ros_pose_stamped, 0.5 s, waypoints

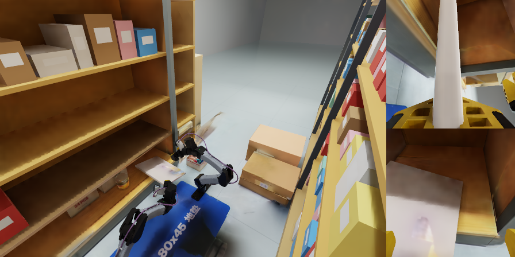R 246 -386 163, 90 13 -42, 14 -99 0, 93. L 169 -191 55, 80 -58 -14, -1 -25 97, 11. Camera -503 427 1073, 49 -69 -53, -82 -58 0
right_pose: {position: {x: 0.2464, y: -0.3861, z: 0.1626}, orientation: {x: -0.840, y: -0.061, z: -0.538, w: 0.040}}
right_gripper: {position: 0.0926}
left_pose: {position: {x: 0.1695, y: -0.1911, z: 0.0547}, orientation: {x: 0.705, y: 0.272, z: 0.357, w: 0.548}}
left_gripper: {position: 0.0105}

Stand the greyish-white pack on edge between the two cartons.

right_pose: {position: {x: 0.2466, y: -0.3858, z: 0.1633}, orientation: {x: -0.838, y: -0.057, z: -0.542, w: 0.042}}
right_gripper: {position: 0.0927}
left_pose: {position: {x: 0.1604, y: -0.1853, z: 0.0967}, orientation: {x: 0.698, y: 0.278, z: 0.369, w: 0.548}}
left_gripper: {position: 0.0000}
